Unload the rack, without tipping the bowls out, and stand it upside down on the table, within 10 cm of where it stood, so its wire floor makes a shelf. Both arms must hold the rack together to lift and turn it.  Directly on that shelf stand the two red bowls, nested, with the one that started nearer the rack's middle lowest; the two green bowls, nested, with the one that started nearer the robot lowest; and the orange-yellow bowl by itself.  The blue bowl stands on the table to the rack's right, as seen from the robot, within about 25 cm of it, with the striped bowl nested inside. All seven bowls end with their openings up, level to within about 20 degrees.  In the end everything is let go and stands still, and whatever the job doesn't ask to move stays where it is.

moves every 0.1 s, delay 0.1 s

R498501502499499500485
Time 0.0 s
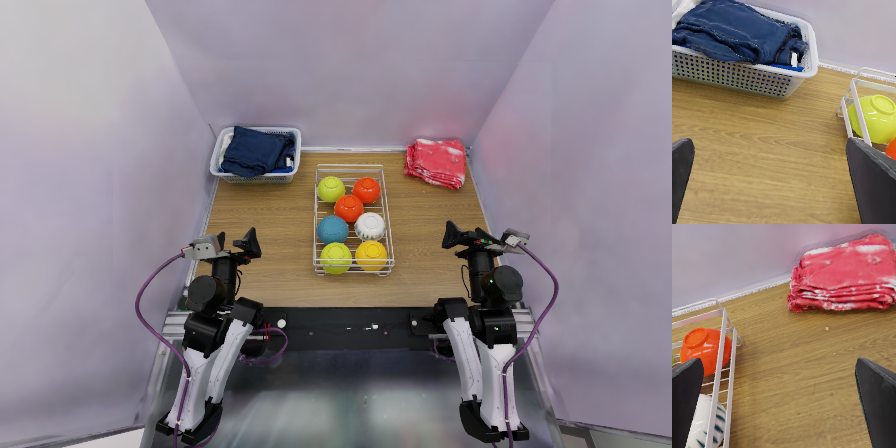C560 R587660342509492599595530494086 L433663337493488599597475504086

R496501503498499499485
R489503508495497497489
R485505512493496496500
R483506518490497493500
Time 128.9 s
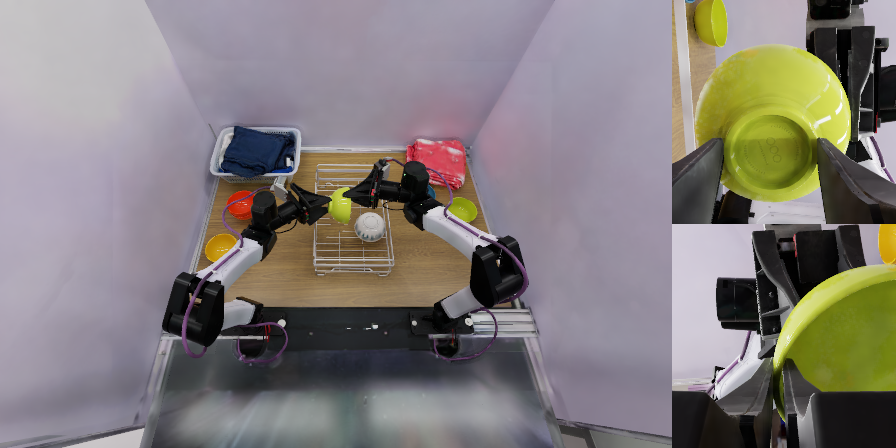C560 R505664369403507524506600496005 L492675368579510561510401502052

hold
L500501500501500500524
L500501500501500500524
L500501500501500500522
hold
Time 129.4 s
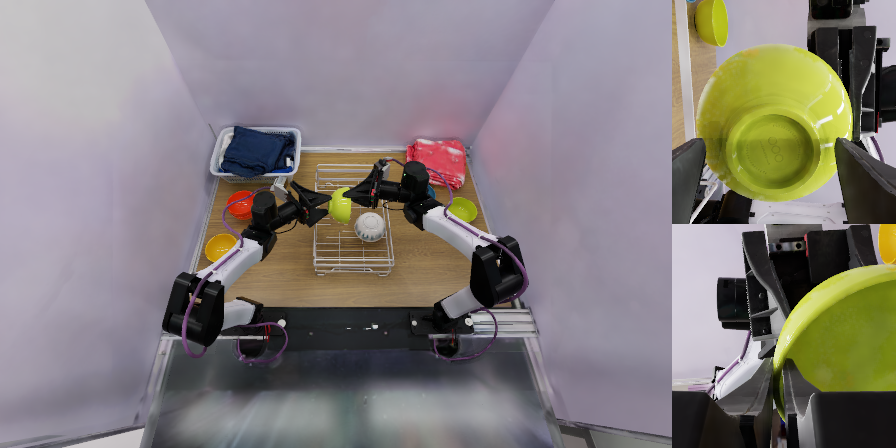C560 R505664369403507524506600496005 L492676368579510561511401503074

hold
hold
hold
hold
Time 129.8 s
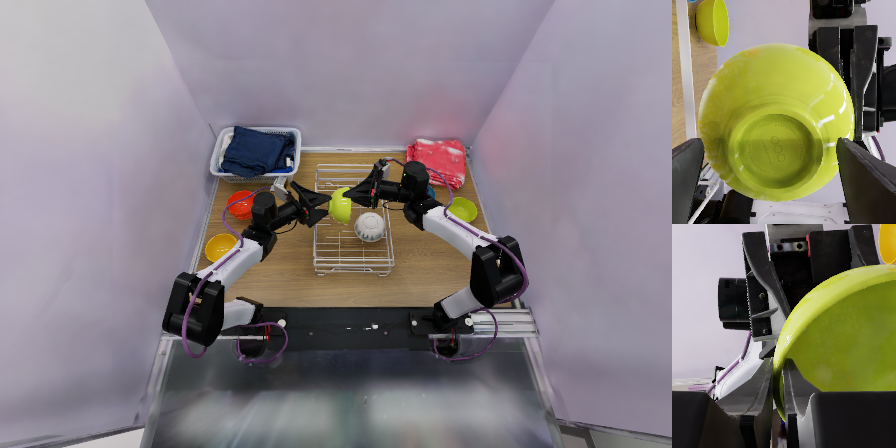C560 R505663369403507524506600496005 L492676368579510561511401502075

hold
R506502502 L498501501
R511502503 L497501500
R522503506500502498496 L495502500500501502500
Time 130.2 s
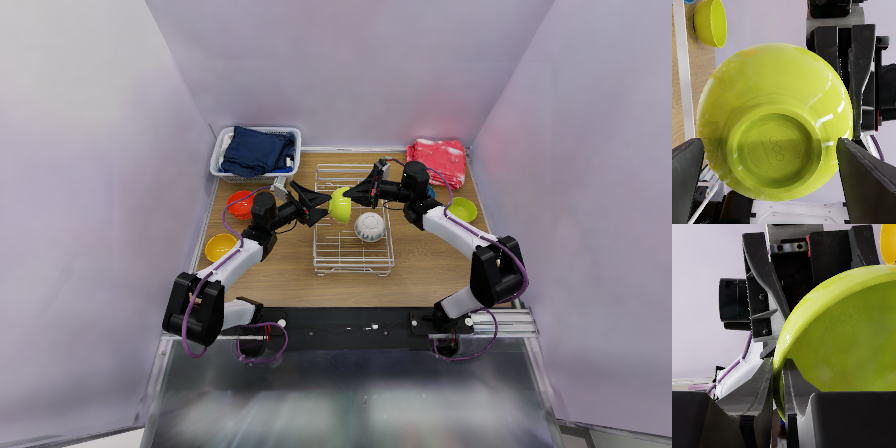C560 R505663369403507524506600496005 L492675368579509561510401501075

R533503507501502496496 L493502500500501504500
R544505508503504492496 L492503502500502506500
R549505504504504489496 L493503503500502509500
R537500496505502490496 L495500503501502507500
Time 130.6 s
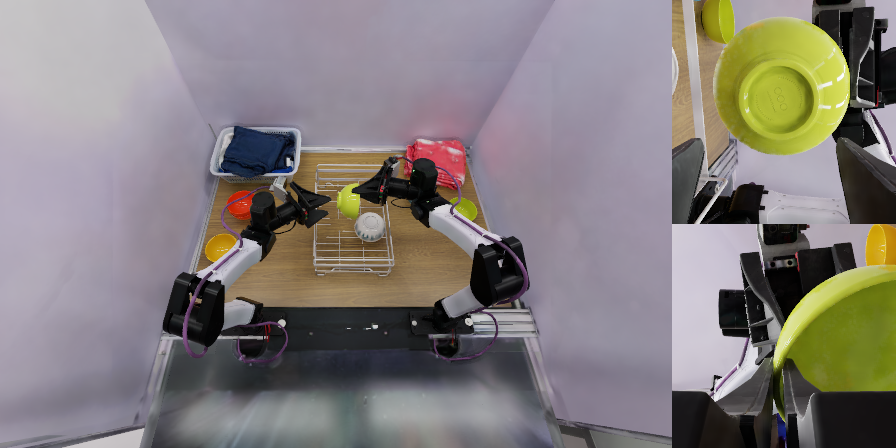C560 R516666375405512530511599495005 L491678367580512559515401501075

R535498494507502487496 L502497504503504511500
R535498494508503483496 L507499505503505514500
R543498498509504479496 L513501506504506518500
R547499500510506476496 L518506506503507520500
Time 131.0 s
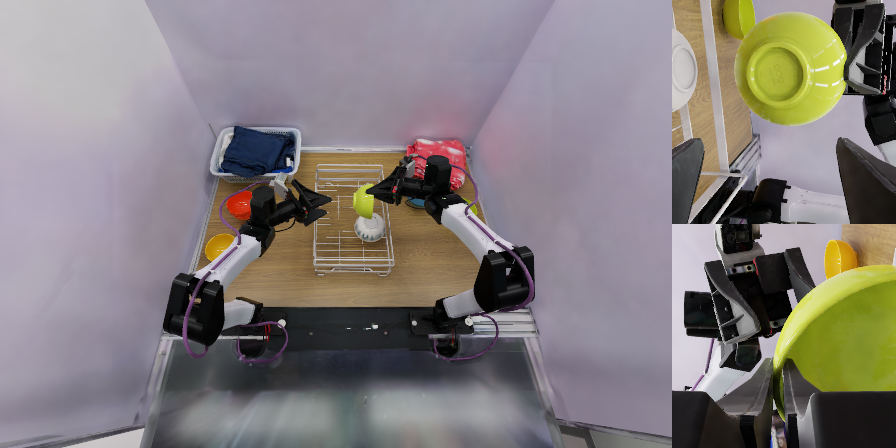C560 R525668376409521535522598498005 L492677369580517557523403496075

R548503500509506474496 L521513504502508522500
R547508499507505472496 L520516505502507524500
R547511498505504471496 L518515506502507524500
R548513498504503470496 L517515505503507524500
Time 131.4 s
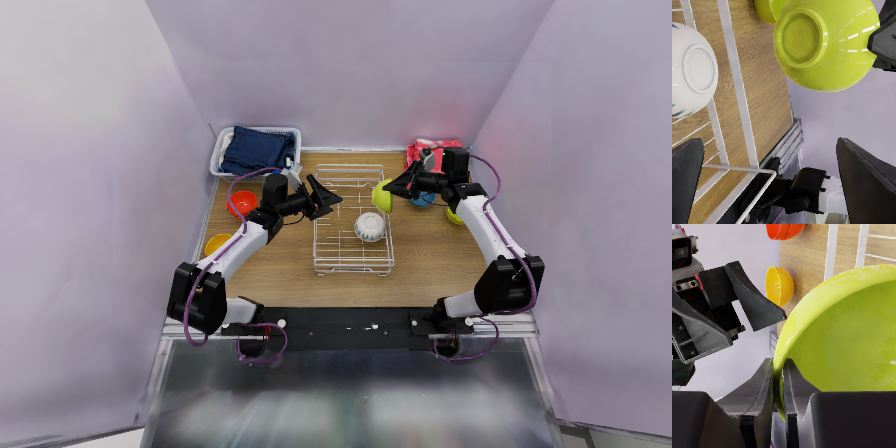C560 R538668379419537544543590504005 L499677370581529551540409487075

R548517499502502470496 L516514505503507524500
R549522500500501469496 L515515504503507525500
R549524500498500469496 L515515504503508525500
R550522500498499469496 L514514503503508524500
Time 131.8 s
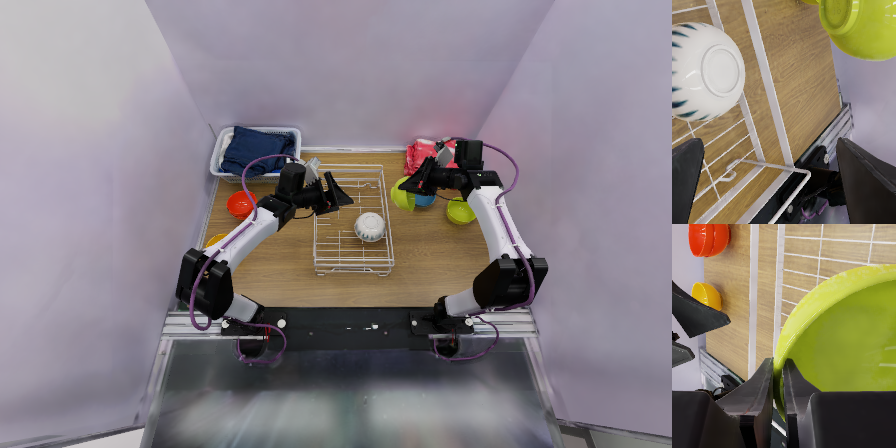C560 R551671382433555550566575506005 L506679371578542545556420478075

R551519499497497469496 L513515502503509524500
R552518498497496469496 L512515501503509524500
R553518497496495470496 L512514501504509524500
R553519495495495470496 L512513501504509524500
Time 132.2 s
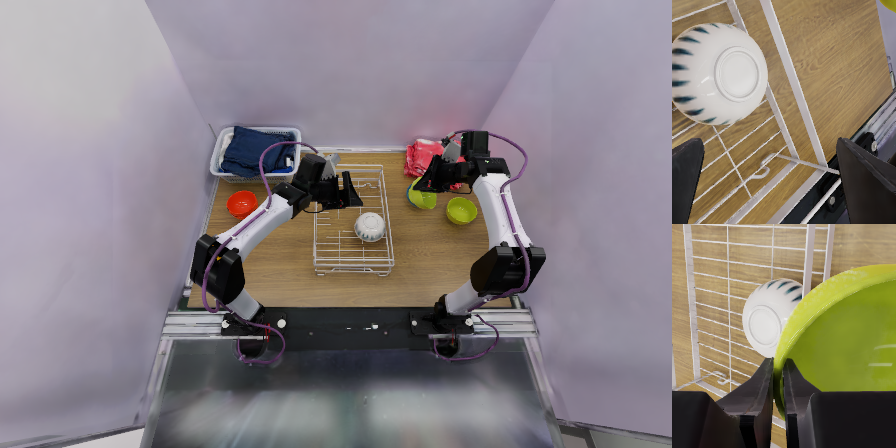C560 R564677386451572550584553506005 L513682373573555540568434467075

R554518495494494470496 L511513501504510524500
R554516495493493471496 L510513501503510524500
R541510493494494478496 L503511499502507519500
R543509492493493479496 L501512498501507518500
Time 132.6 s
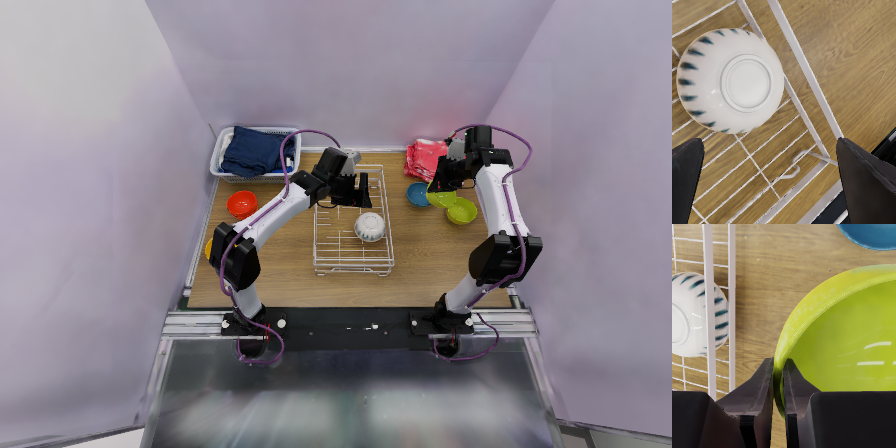C560 R578683388470584545595530508005 L520684374566566536574450455075

R544509492492492478496 L501511497502507519500
R538506493493493482496 L503506499502506515500
R542508493492493481496 L506508498502507516500
R545509490490492480496 L504510496501508518500
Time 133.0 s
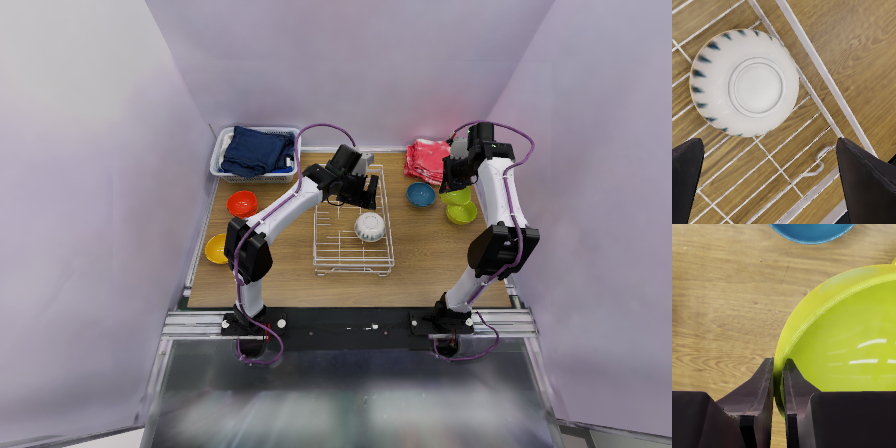C560 R588686390483590541598513513005 L524686375560573534576462447075

R539504491492493483496 L502507499501506516500
R542509492491492482496 L503509498501507517500
R542513491490491482496 L502511496501508518500
R534510491491493486496 L500507497501506515500
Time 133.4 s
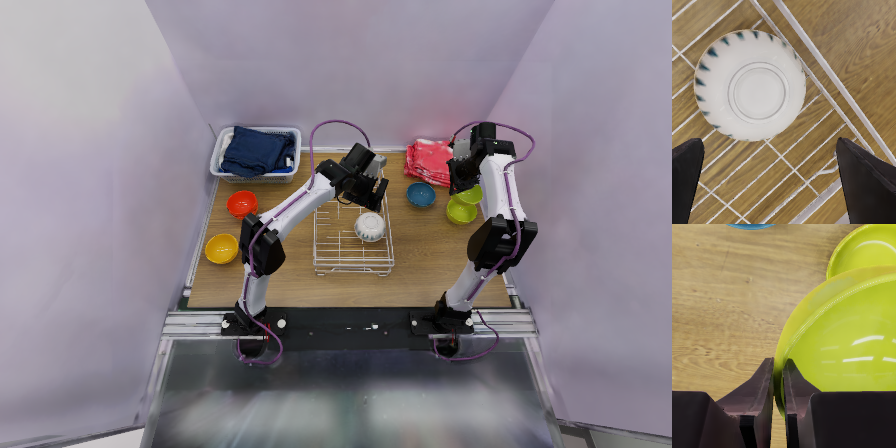C560 R599691391496594534598497519005 L528687376553579531575474438075

R531518494492494488496 L501509495502507515500
R526524497494495490496 L498510494502507516500
R521523497495495492496 L499506496502506514500
R517535497494497494496 L499510497502506513500
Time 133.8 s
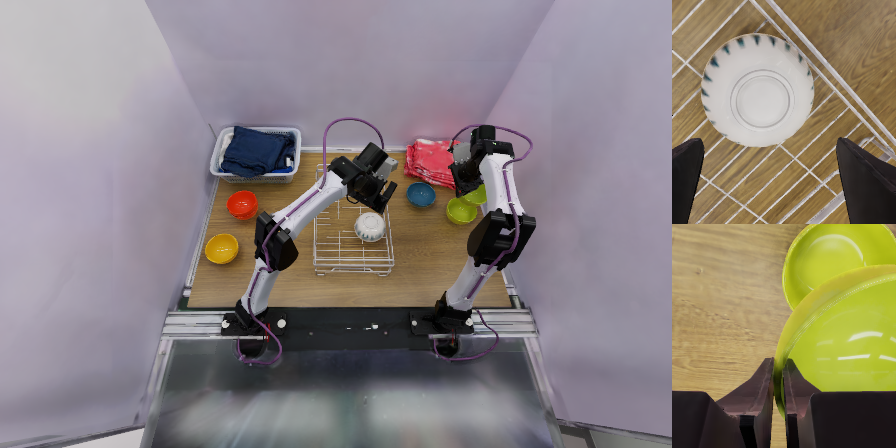C560 R605696392503595531597489524005 L532688376548582531572483432075

R513542498495498496496 L496515495501505513500
R510545499496499497496 L496516496501505513500
R509544500497499497496 L498517497501504512500
R508538501498499498496 L498517497501504511500
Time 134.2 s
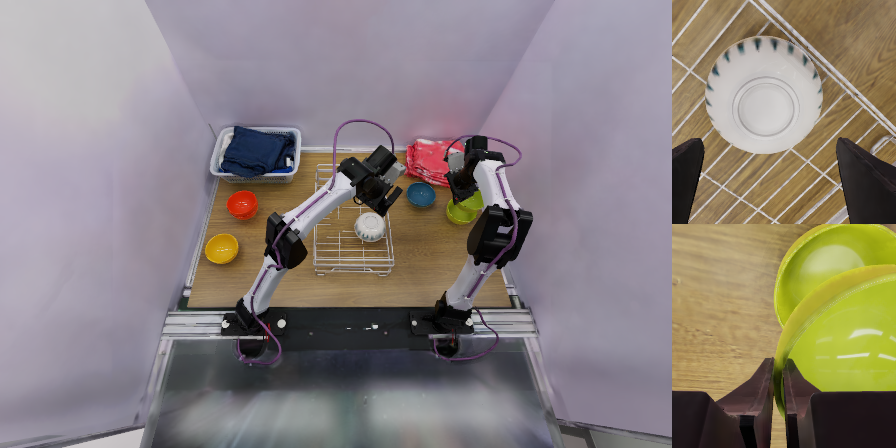C560 R606708392505596528596487526005 L534692376543585530568491427075

R508532501 L496518496500503510500
R507524499 L495514497500502509500
R506520497498499498496 L495513498500501507500
R506518494497499498496 L495514498499500507500
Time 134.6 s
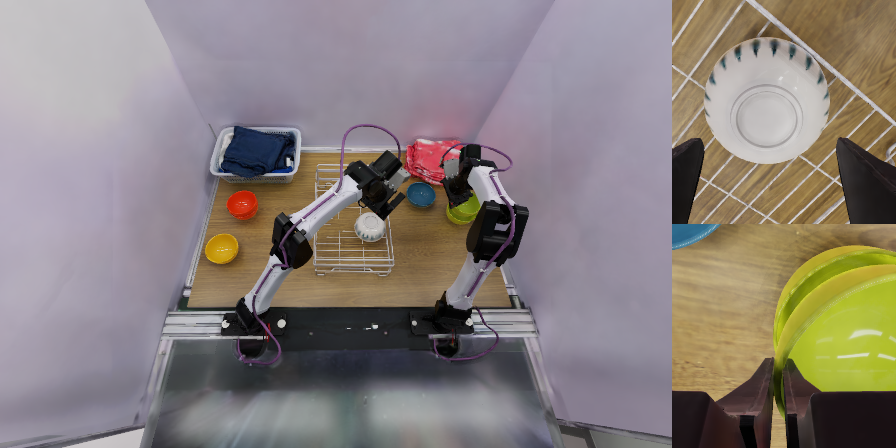C560 R607717394506595529596486526005 L535697376539587530565497424075

R505517492496499498496 L495514497499500506500
R505516491496499499496 L496516497498500506500
R505514490495499499496 L496516497498500506500
R504512489495499499496 L496516498498499506500
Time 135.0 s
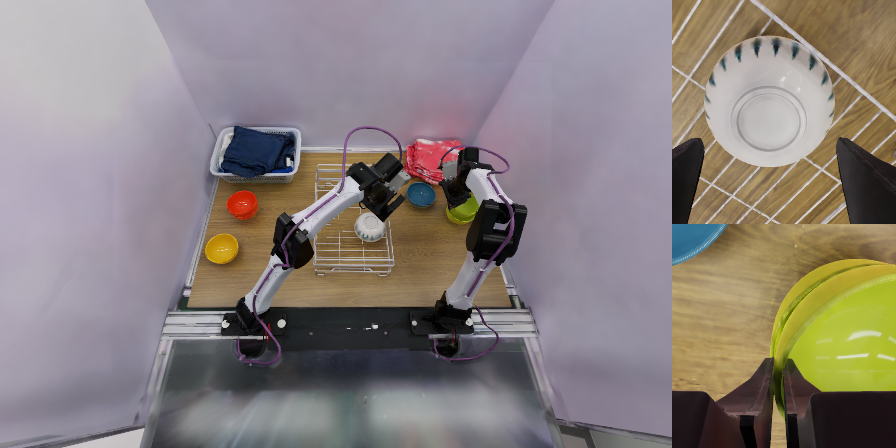C560 R607721395506595530596485525005 L535699376537588529564498423075

R504511489495499499496 L496516498498499506500
R504511489495499499496 L496516498498499505500
R504510488495499499496 L496513498498499505500
R503509488495499499496 L496510498499499504500
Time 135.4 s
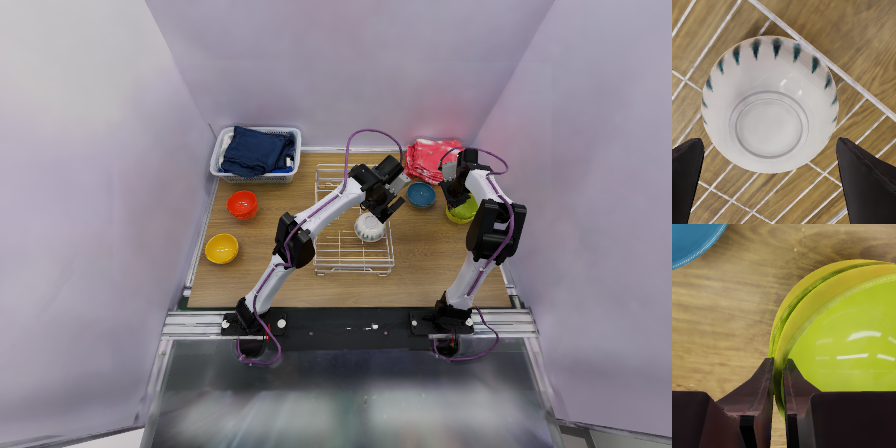C560 R607722396507595531596485525005 L535702376536589528564499423075

R503508488495499500496 L496508498499499504500
R503507488495499500496 L496506498499499503500
R503506488495499500496 L496505497499499503500
R503506489495499500496 L496506497499498503500
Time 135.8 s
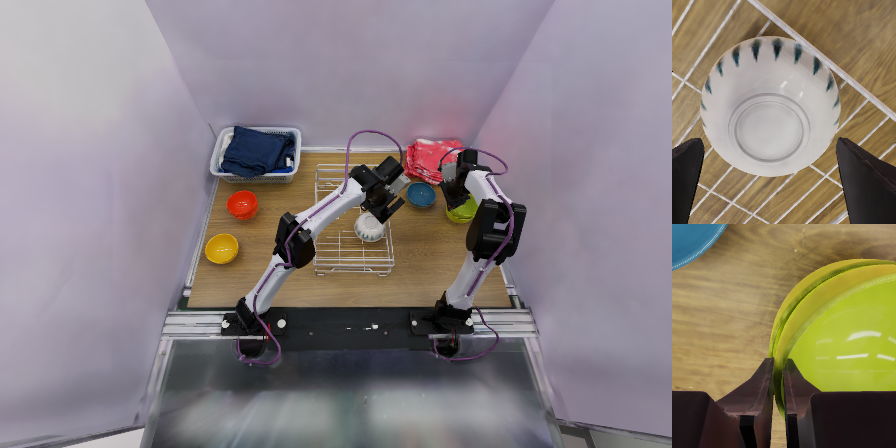C560 R608722395507595531595485526005 L535703376535589528564499423075

R503504490496500500496 L496505497499499503500
R502503492496500500496 L497504497499499503500
R501502493497500500496 L497502498
R500501496 L497502499
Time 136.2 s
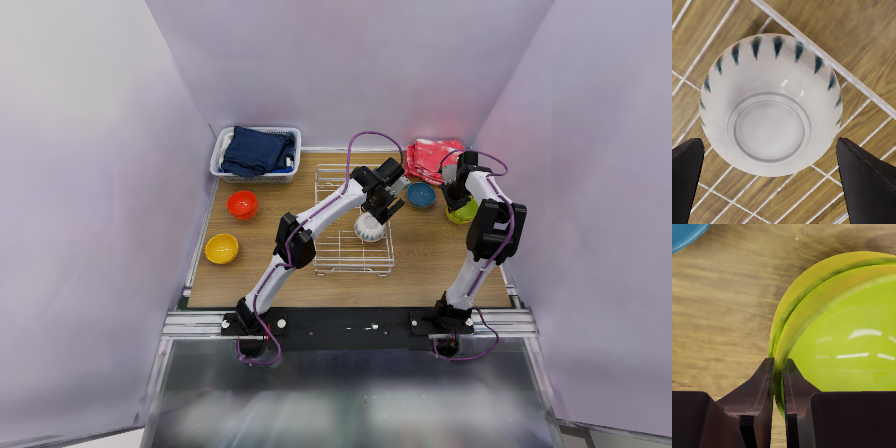C560 R608723394507596528595485527005 L535704375533590528564501423075

R500501497 L498500499
R500501498 L499498500
L500496500
L501495501
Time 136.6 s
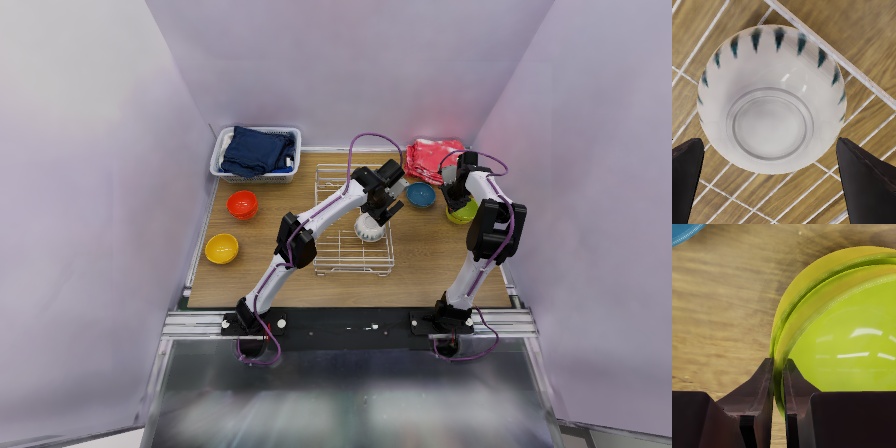C560 R608724393507596527595486527005 L534705375531591527564501423075

L501496501
L501496501
L501497501
hold
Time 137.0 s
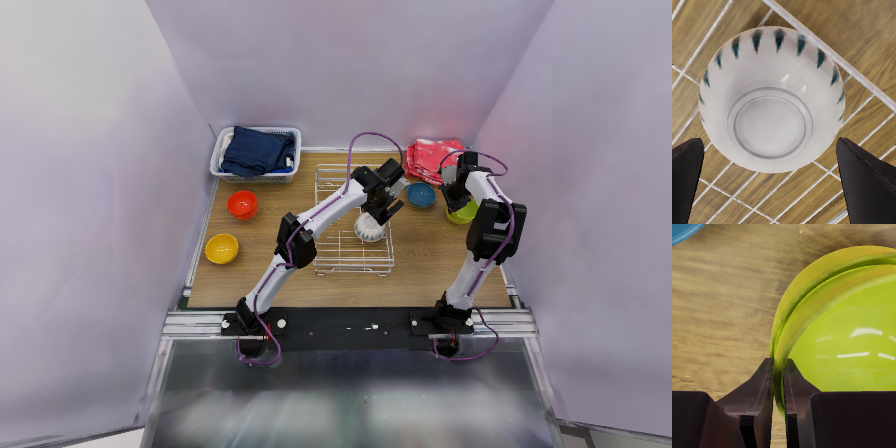C560 R608724393506596527595486527005 L534704375532591528564501423075

hold
hold
hold
R500499500500500500530 L500502500
R500499500500500500530 L499503501
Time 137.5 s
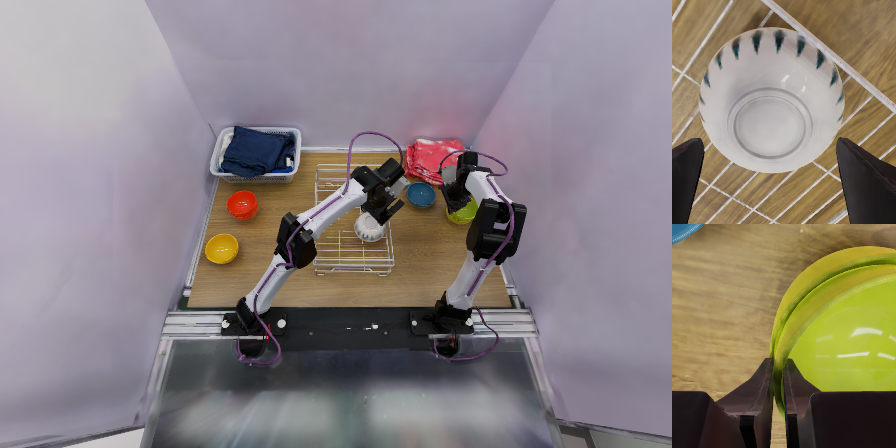C560 R608724392507596527595486527007 L534704375532591528564501423075

R500499501500500500526 L499506501
R499499501 L499508501
R499497502 L500511500
R499495502 L501508501
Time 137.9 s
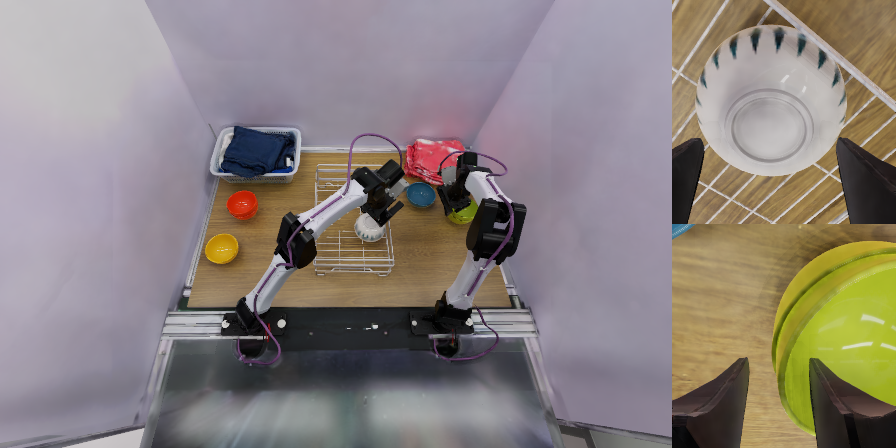C560 R609724392507596526595486527034 L534707375530591527564501423075

R498488501 L503506501502500497500
R498481500 L503501502502500496500
R498471500 L503496502503500496500
R499464502504500500500 L503494502502500496500
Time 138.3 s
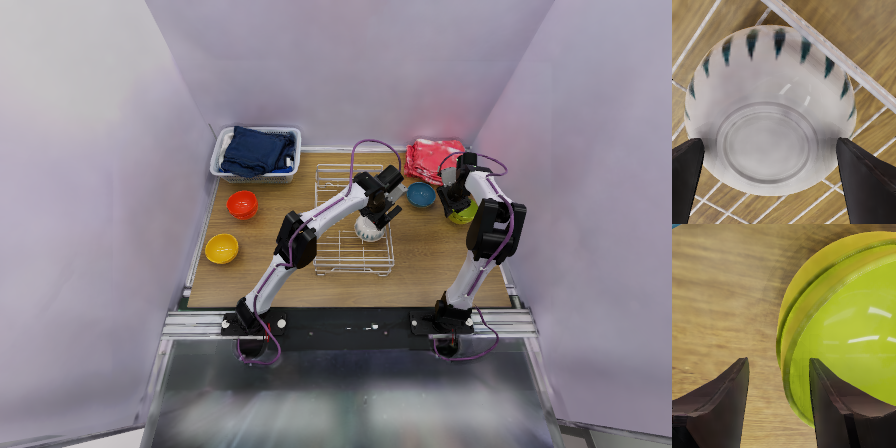C560 R608724391507597523595487527034 L534712375529592526564501424075

R499461503505500500500 L503494501502501496500
R498462502505500500500 L503495501502500496500
R498464501505500500500 L503495501502501496500
R499465502506500500500 L503496501502501497500
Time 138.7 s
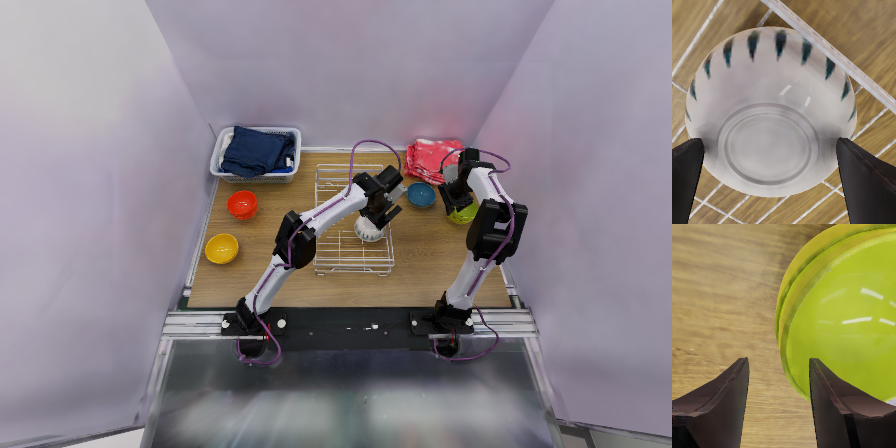C560 R608720390507597521595488528034 L534712375529592527565502424075

R499466503506500500500 L503496501501501497500
R499467503506500500500 L503497501501501497500
R499467504507500500500 L503497500501501497500
R499468503507500500500 L503498500501501497500
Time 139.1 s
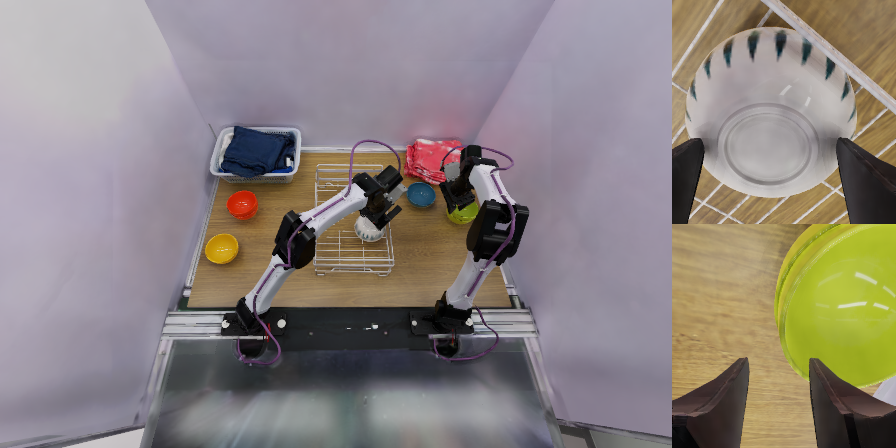C560 R608716390506598521595488528034 L534712375530592527565502424075

R499468503507500499500 L503498500501501497500
R499470504507500499500 L503498500501501497500
R499472505507500499500 L503498500501501497500
R499475505507500499500 L503498500501501497500
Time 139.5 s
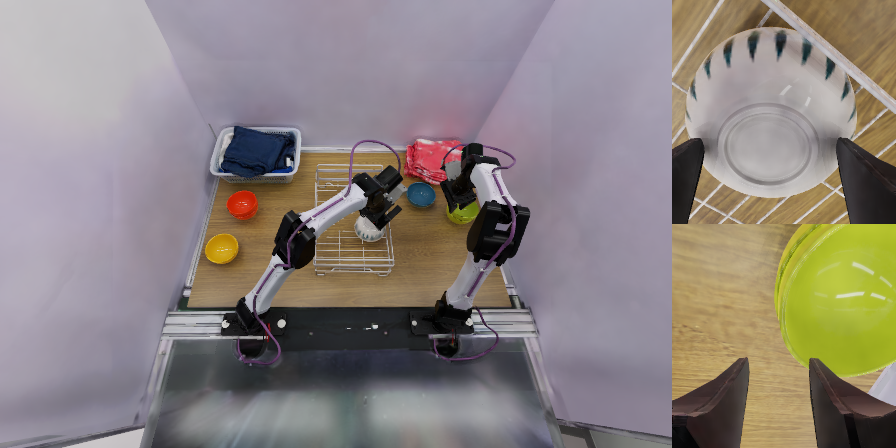C560 R608714389506598521595488528034 L534712375530592527565502424075

R499476505507500499500 L503498501
R499476506507500499500 L503498501
R499476506507500499500 L503498500
R499478506507500499500 L503498500
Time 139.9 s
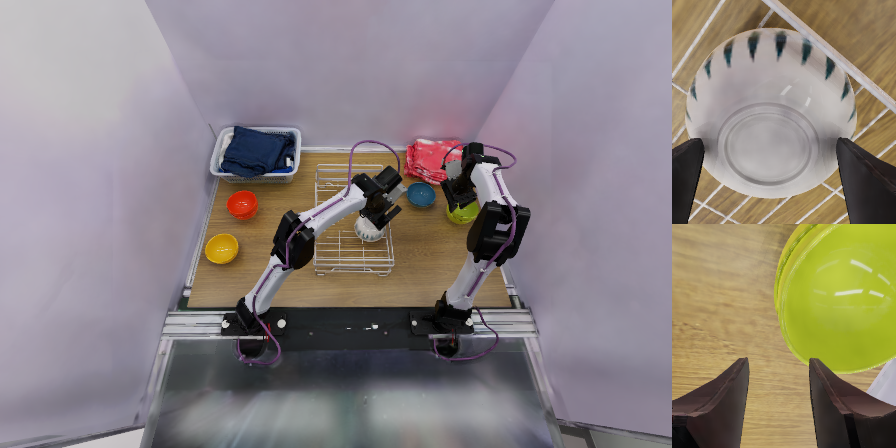C560 R608713389507597521595488528034 L534712375531591528565501424075

R499485504505500500500 L502498500
R499495502 L502498500
R498503501 L502498500
R498506500 L502498500
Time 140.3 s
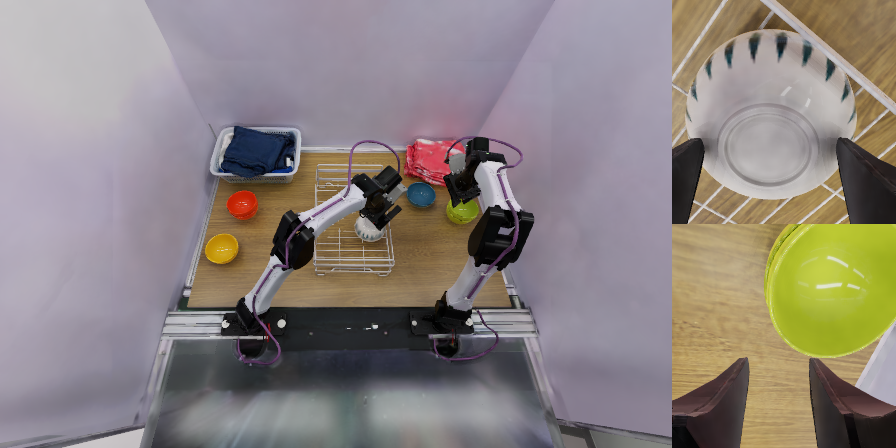C560 R608706390508596528595485527034 L534712375532591528565501424075

R499506500
R499506500 L498500498
R499506500 L497500498
R499506500 L497500498
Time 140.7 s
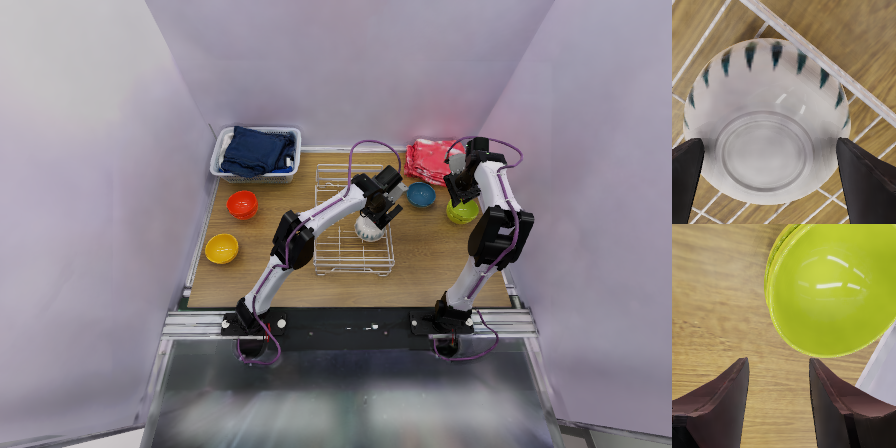C560 R608706390508596527595485527034 L535711375533590528564500423075

R499505500 L497500498
R499505500 L497500498
R499505500 L497500498
R499503500 L497500498
L497500499
L497500498
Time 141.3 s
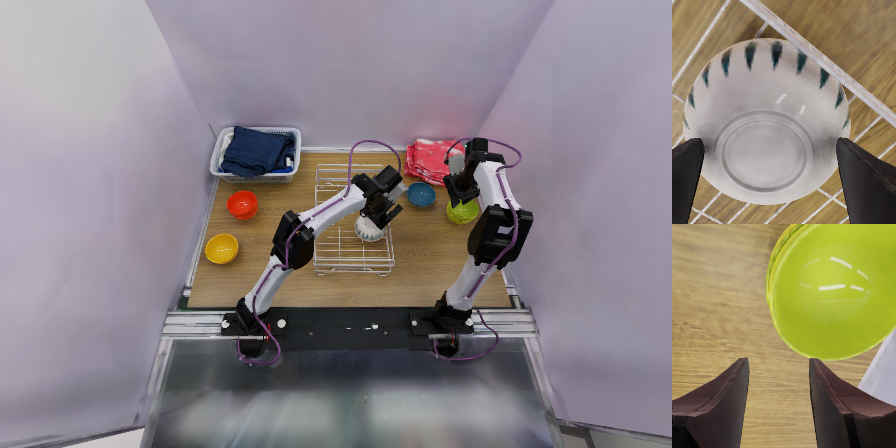C560 R608708390507596526595485527034 L535711375533590528564500423075

L497500498
R500500500500500500522 L497500499499499501460
R500500500500500500522 L496500500499499501460
R500500500500500500516 L497500500499500501460
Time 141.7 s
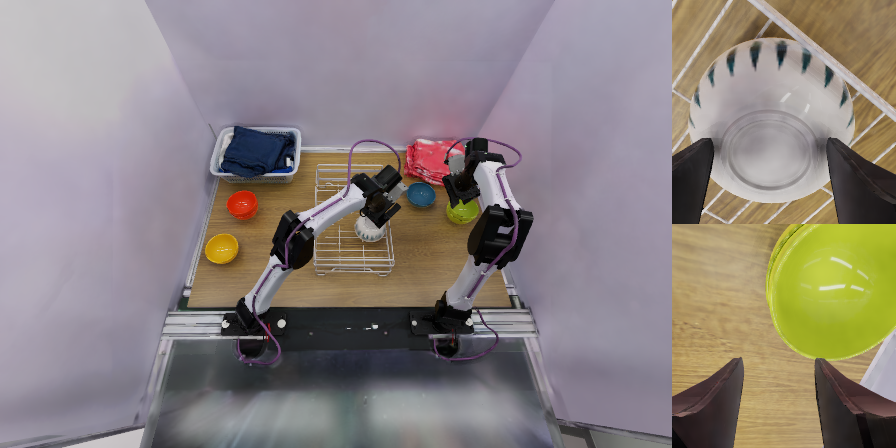C560 R608708390507596526595485527048 L534711375533590528564501423060

L498500502500499501460
L499500502500499501460
L499500502500499501460
L500499503
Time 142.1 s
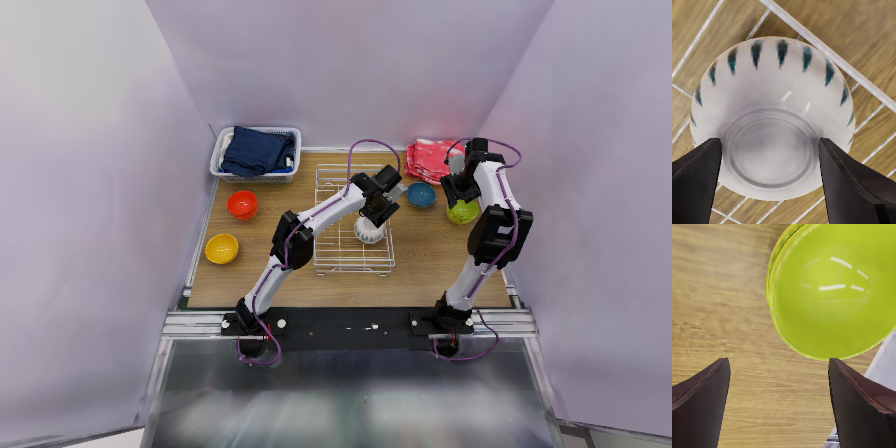C560 R608708390507596526595485527056 L534711374532591527564500423055

L501498505
L500495506
L500492507503499499490
R500494498 L498486508503499499490
